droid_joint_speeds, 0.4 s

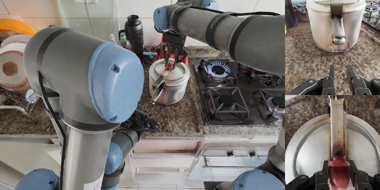R joints -65 -113 -83 -87 106 227, 555 -114 185, -31 16 -94, 43 90 1, 34. L joints -120 -119 -160 71 94 -3, 312 -4 122, 80 -38 -47, -43 -90 0, 21. Camera -108 1 761, 64 2 -77, 2 -100 -1

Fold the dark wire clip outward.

[0.00, 0.00, -0.02, 0.02, 0.00, 0.00, 1.00, 0.00, 0.00, 0.00, 0.00, 0.00, 0.00, 0.76]
